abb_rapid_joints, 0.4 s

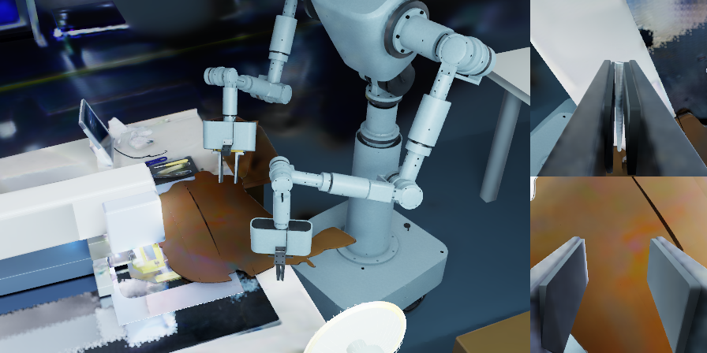R joints 147 -105 -99 -91 7 99 -28, 582 -36 187, 30 35 -89, 71 -70 -3, 37. L joints -147 -84 124 -84 -20 104 -81, 655 309 99, 0 1 -100, 73 -68 0, 5. Base. Head -15 53. Camera 1476 1310 1367, -49 -64 -59, -79 61 0
T_ROB_R: MoveAbsJ [147.3,-104.8,-99.5,-90.9,7.3,98.9,-28.2], vmax, fine, tool0;
T_ROB_R: g_MoveTo 37.4;
T_ROB_L: MoveAbsJ [-146.5,-84.4,124.0,-83.7,-19.8,104.0,-81.1], vmax, fine, tool0;
T_ROB_L: g_MoveTo 4.5;
Set_base [0.0,0.0,0.0];
Set_head [-14.8,52.7];

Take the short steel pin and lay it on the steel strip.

T_ROB_R: MoveAbsJ [146.9,-106.8,-104.1,-92.9,10.6,98.0,-31.9], vmax, fine, tool0;
T_ROB_R: g_MoveTo 36.0;
T_ROB_L: g_MoveTo 0.0;
